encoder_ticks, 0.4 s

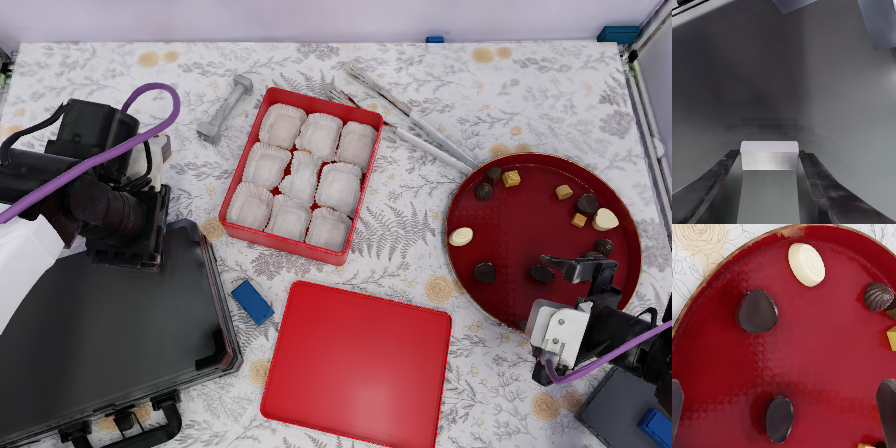R joints -13 60 37 -35 -47 -87, 270 -264 134, 54 62 -57, 82 -22 53, 88. L joints -13 103 89 -66 0 -6, 332 230 134, 19 -3 -98, -12 -99 1, 23. Camera 146 -1 755, 34 -2 -94, -3 -100 1
1899,2728,2473,1655,1517,1053,88,1902,3215,3055,1302,2043,1984,23

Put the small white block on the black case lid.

1899,2728,2473,1655,1517,1053,88,1914,3223,3045,1324,2060,1987,12
